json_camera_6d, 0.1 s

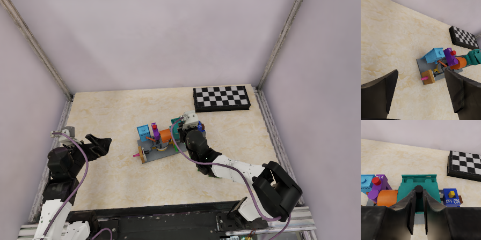R 10 22 920, -29 -70 65, 96 -24 16, 15. L -326 90 844, 17 -64 75, 88 -25 -41, 90. Camera 983, 0 -56 -83
{"right": {"position": [0.010, 0.022, 0.920], "rotation": [-0.042, -0.672, -0.740, 0.957, -0.240, 0.164], "gripper": 0.015}, "left": {"position": [-0.326, 0.090, 0.844], "rotation": [-0.453, -0.727, -0.516, 0.875, -0.253, -0.412], "gripper": 0.090}}

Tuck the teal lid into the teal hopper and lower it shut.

{"right": {"position": [0.009, 0.019, 0.921], "rotation": [-0.035, -0.671, -0.740, 0.956, -0.238, 0.171], "gripper": 0.000}, "left": {"position": [-0.326, 0.090, 0.844], "rotation": [-0.454, -0.726, -0.516, 0.875, -0.254, -0.413], "gripper": 0.090}}
